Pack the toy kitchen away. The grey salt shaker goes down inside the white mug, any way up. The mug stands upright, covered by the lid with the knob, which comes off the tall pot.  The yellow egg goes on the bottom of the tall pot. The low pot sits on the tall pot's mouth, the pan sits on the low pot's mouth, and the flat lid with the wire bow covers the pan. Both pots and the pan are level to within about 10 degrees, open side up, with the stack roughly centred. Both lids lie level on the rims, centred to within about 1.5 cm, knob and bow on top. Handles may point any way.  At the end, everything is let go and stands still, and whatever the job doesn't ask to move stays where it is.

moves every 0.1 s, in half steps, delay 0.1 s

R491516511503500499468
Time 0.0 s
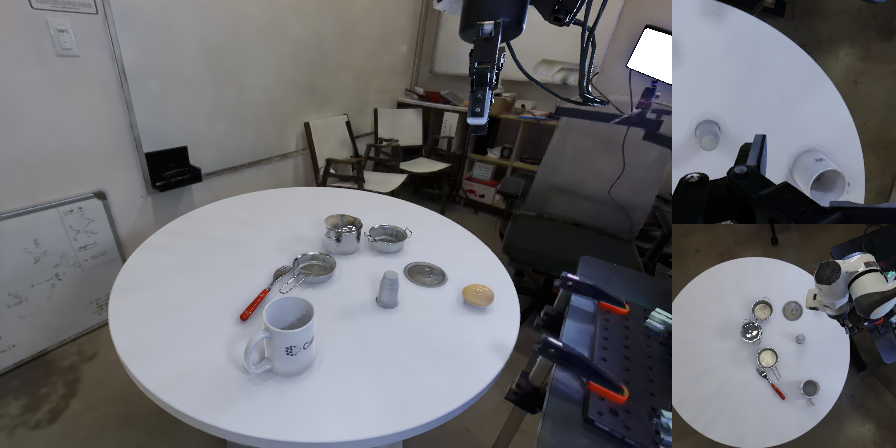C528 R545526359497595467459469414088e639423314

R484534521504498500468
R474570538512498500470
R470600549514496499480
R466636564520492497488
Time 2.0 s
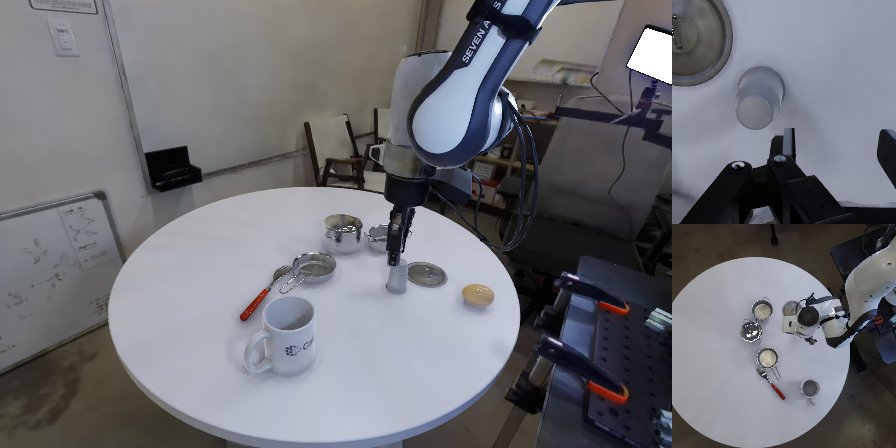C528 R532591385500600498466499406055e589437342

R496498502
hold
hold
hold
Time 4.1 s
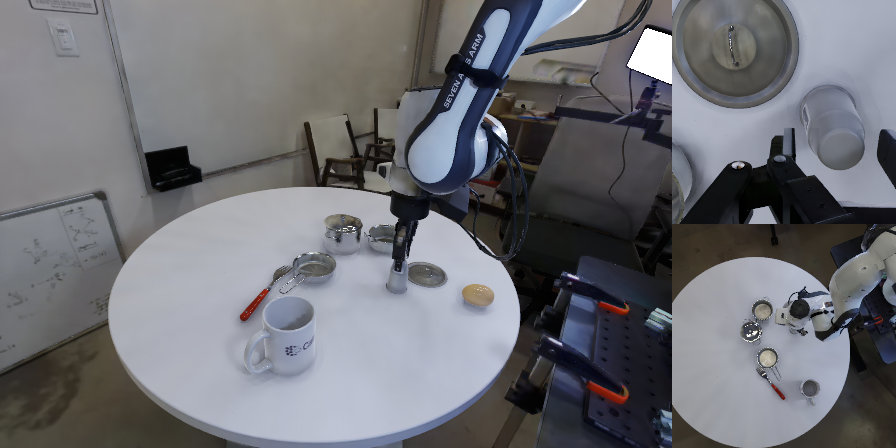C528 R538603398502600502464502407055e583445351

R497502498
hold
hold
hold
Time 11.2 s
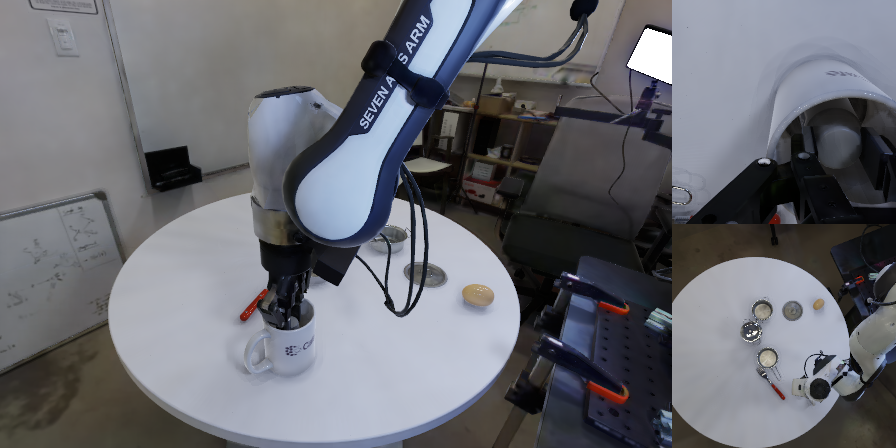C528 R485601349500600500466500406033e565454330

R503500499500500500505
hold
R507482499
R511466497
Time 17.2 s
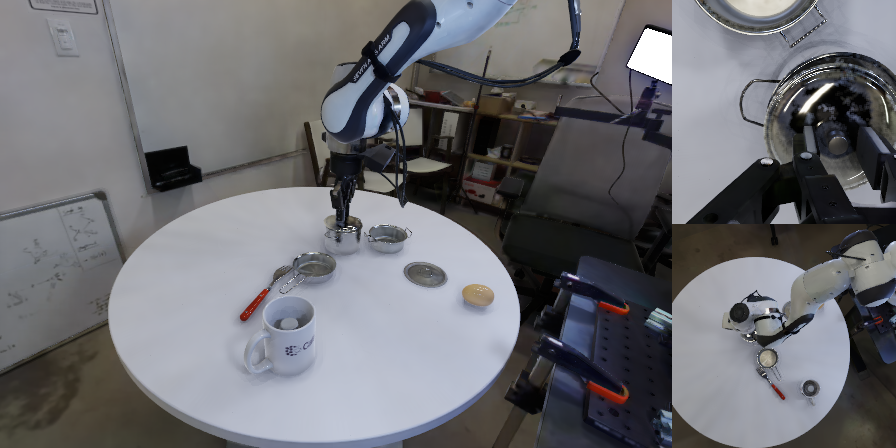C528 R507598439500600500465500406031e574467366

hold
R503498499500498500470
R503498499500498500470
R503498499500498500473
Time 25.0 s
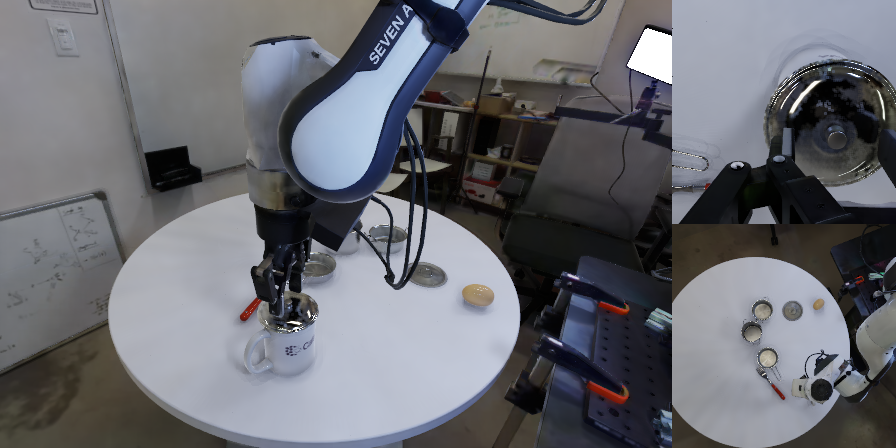C528 R484589350500600501465500406059e571447329

R619450542
R656460557
R681472566
R693480566
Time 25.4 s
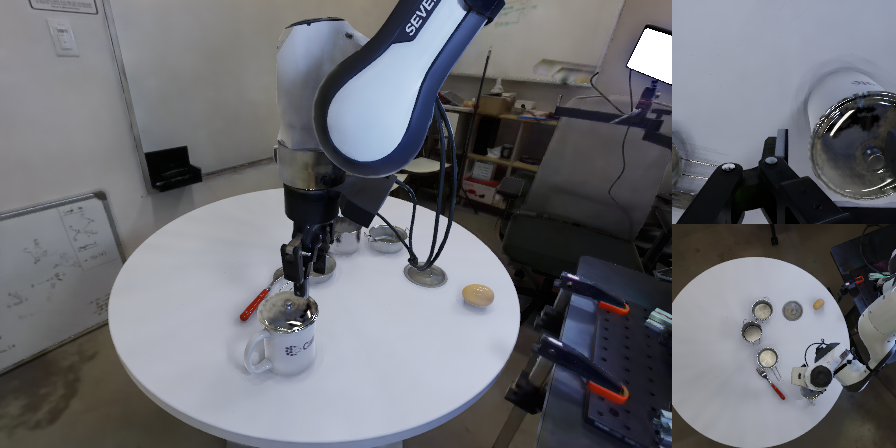C528 R496585357500600500464500407063e578441331

R697488562
R698492557
R695498554499498502500
R692502554
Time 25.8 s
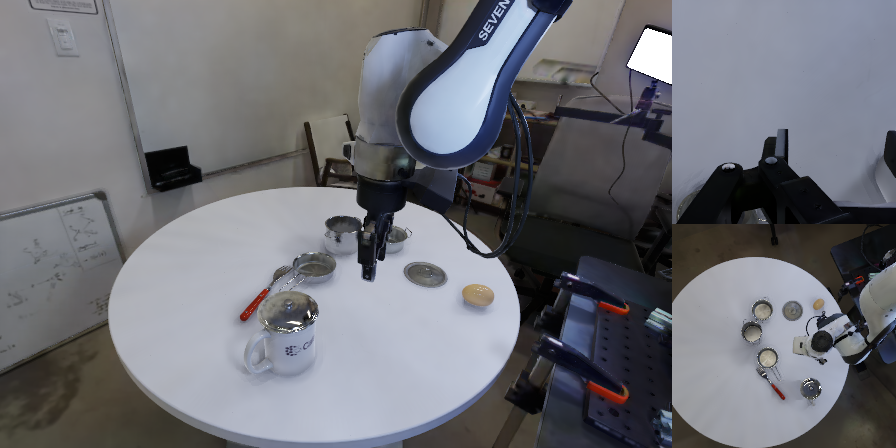C528 R519585367501600500464501407063e588435334

R689508552
R686512553
R677516553500500504500
R669520550
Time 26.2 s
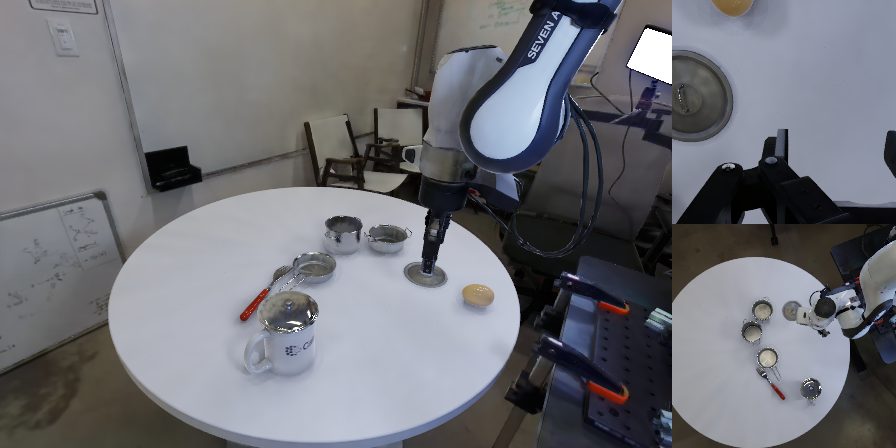C528 R549589379502600500463501407063e597431338

R646524542
R625528535
R591534518
R567540504
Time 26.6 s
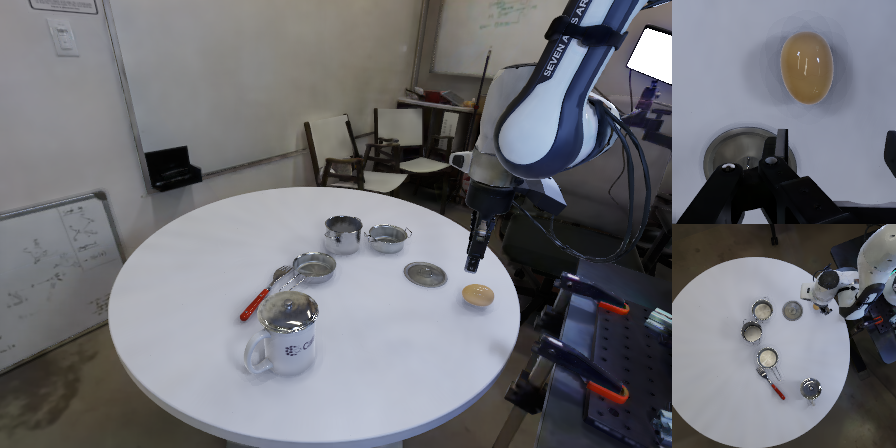C528 R569593387500600500462500407063e602431343

R538532494
R519520490
R508508493
R503500495
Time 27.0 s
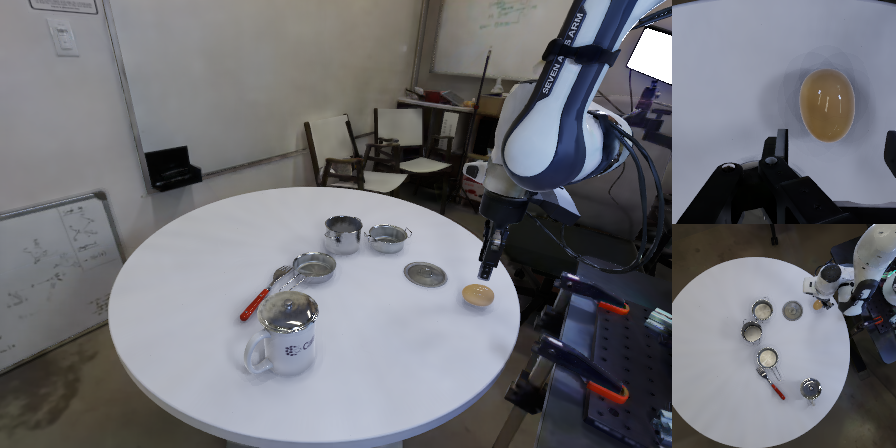C528 R577598388500600500462500407063e602433349

R505498496
R505498496
R506498497
R505498496
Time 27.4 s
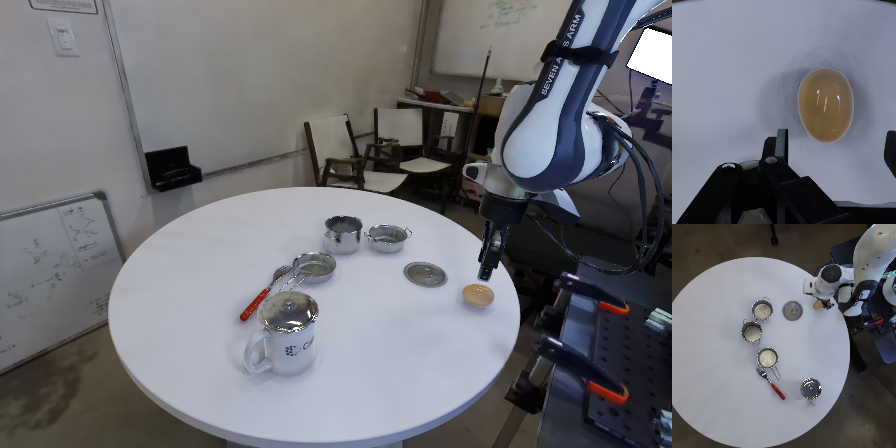C528 R577598388500600500463500407063e602434349

R504498498
R502498497
hold
hold
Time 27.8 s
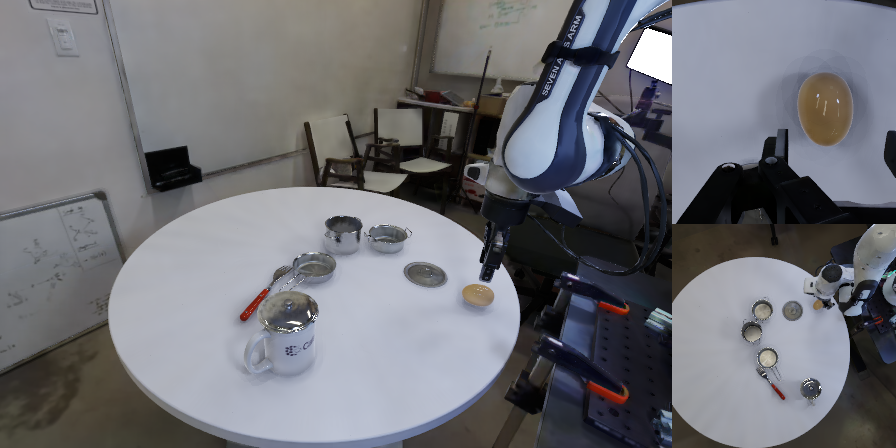C528 R577599388500600500464500407063e602434350

hold
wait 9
R497520505
R495540509
R495570509
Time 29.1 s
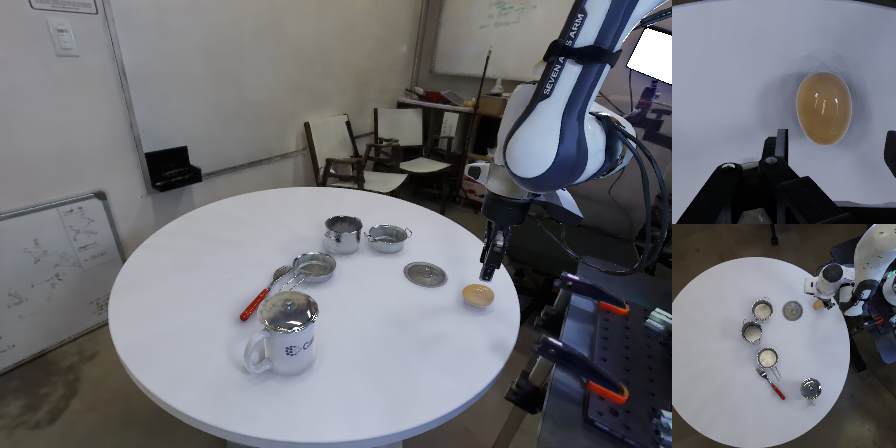C528 R577598387499600500464500407063e602434350

R497598510
R499604506
R501600503
R498576503
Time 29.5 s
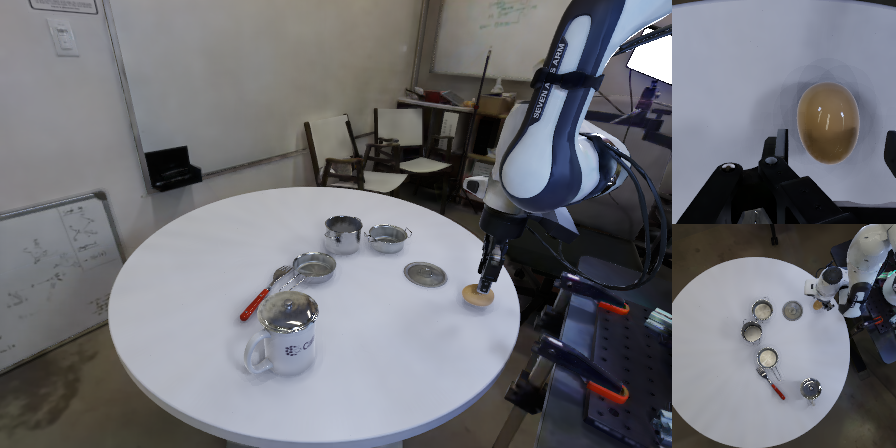C528 R578605387499600501463500407063e599439356

R494552506
R491532508
R490520510
R493514508
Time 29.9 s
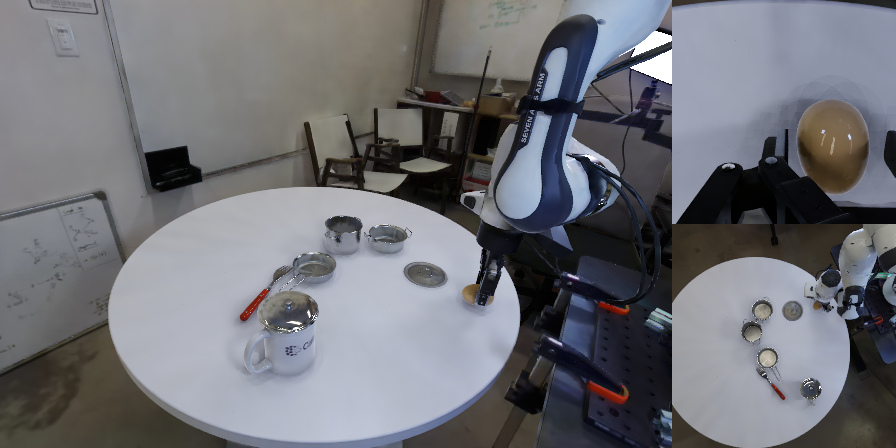C528 R578613387500600500463500407063e595445363

R498510503
R500508500
hold
hold
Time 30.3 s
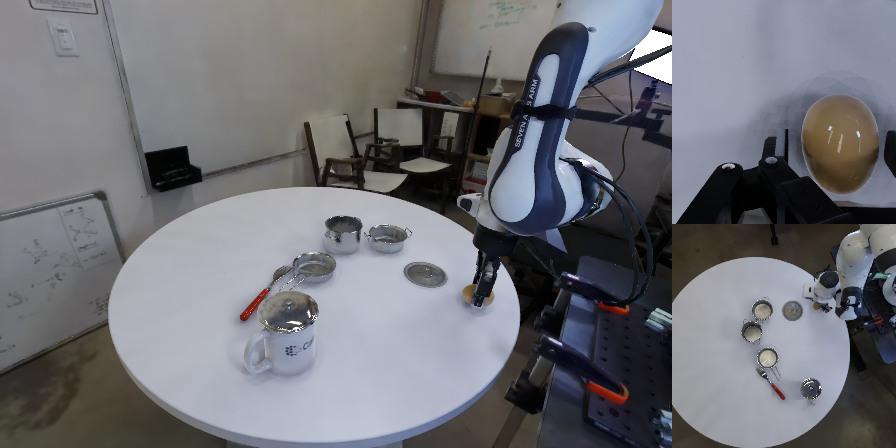C528 R577615388500600500463500407063e594447365

hold
hold
R500496500
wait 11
R502498497
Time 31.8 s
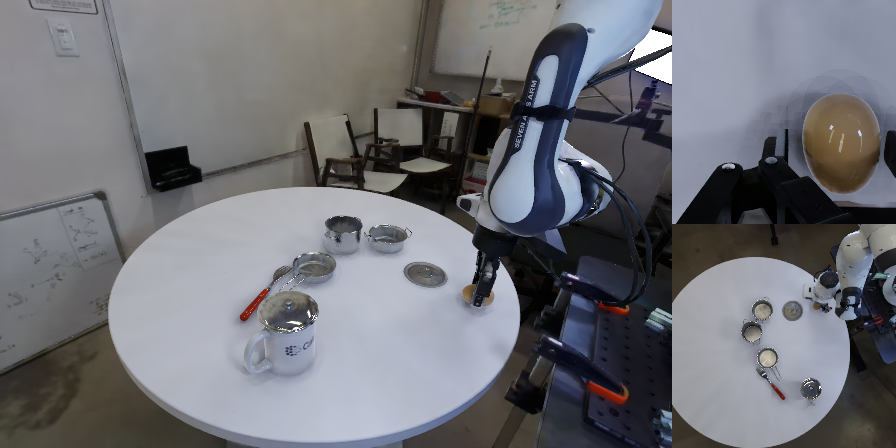C528 R577615388499600500464500407063e594447365

R502500497
R502500497
R502500497498500499460
R504500498498500499460
R504500498498500499460
R504500498498500499460
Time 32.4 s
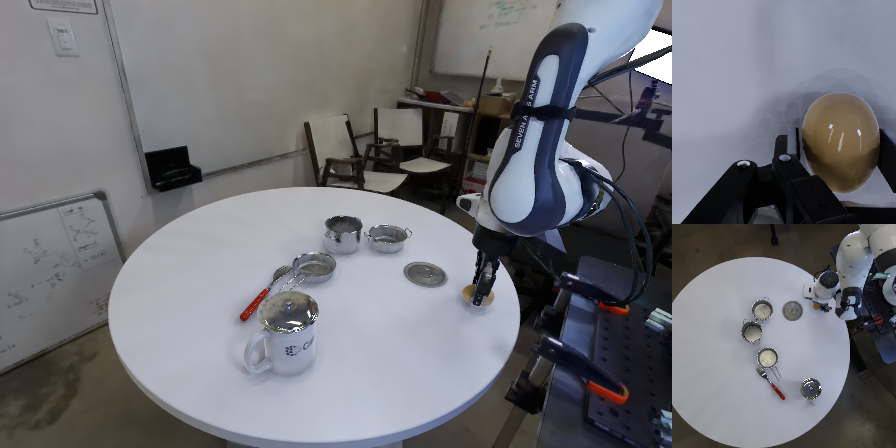C528 R577615388499600500464500407048e594447365

R502500497498500499460
R501500498500500500460
R501500498500500500460
hold
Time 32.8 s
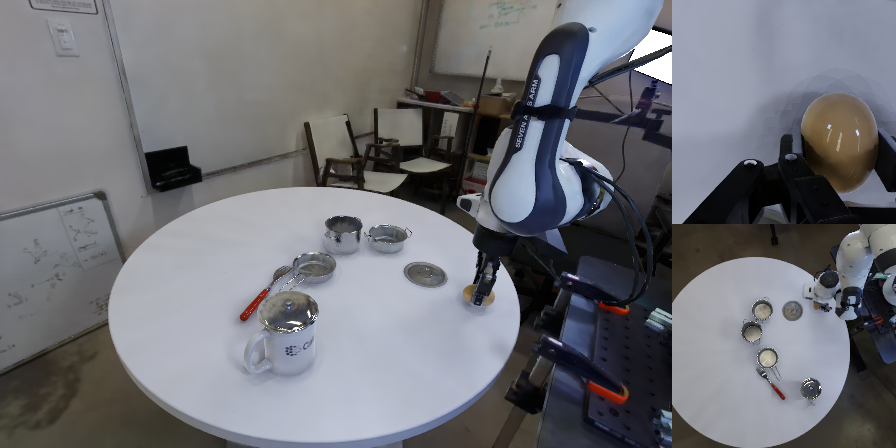C528 R577615387500600500464500407045e594447364

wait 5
R500498500
hold
R504484498
R506468494
R490446506
R475428516
R439420543
